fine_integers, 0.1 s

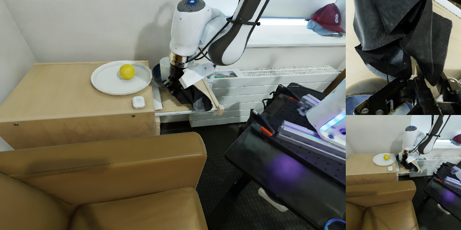R 492 210 41, 18 -9 -98, 13 99 -7, 20. Camera 110 626 487, 47 -51 -72, -69 -72 6
49184,21009,4081,1871,29476,-1220,1962

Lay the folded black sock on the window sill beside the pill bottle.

46424,19658,12110,709,29701,-1082,1
